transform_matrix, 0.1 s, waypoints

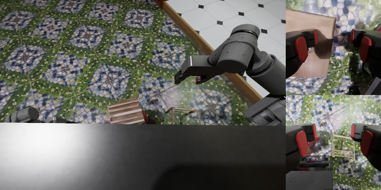R 560 -263 302, 28 0 -96, 0 -100 0, 106. L 347 562 -89, 11 -9 -99, 25 -96 12, 106. Base. Camera 137 -2 984, 43 0 -90, 1 -100 1
right matrix: 0.960 -0.002 0.281 0.560 -0.002 -1.000 0.000 -0.263 0.281 0.000 -0.960 0.302; gripper: 0.106
left matrix: 0.962 0.252 0.109 0.347 0.263 -0.960 -0.094 0.562 0.081 0.119 -0.990 -0.089; gripper: 0.106
base: 0.000 0.000 0.000

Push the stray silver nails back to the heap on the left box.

right matrix: 0.960 -0.002 0.281 0.560 0.000 -1.000 -0.008 -0.263 0.281 0.007 -0.960 0.302
left matrix: 0.962 0.253 0.105 0.348 0.263 -0.960 -0.095 0.562 0.077 0.119 -0.990 -0.075
